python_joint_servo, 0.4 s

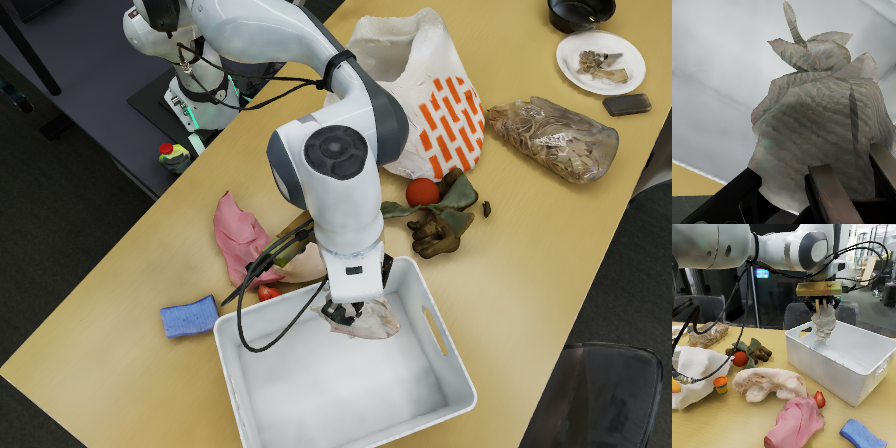R joints -14 30 -7 -67 4 113 -22, 737 -255 244, 24 -8 -97, 0 100 -8, 26. Camera 859 -461 1012, -30 34 -89, 75 66 0
arm.servo_j([-0.242, 0.527, -0.129, -1.177, 0.065, 1.978, -0.380])
arm.gripper.move(0.026)

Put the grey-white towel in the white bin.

arm.servo_j([-0.235, 0.644, -0.115, -1.140, 0.073, 2.085, -0.364])
arm.gripper.move(0.000)
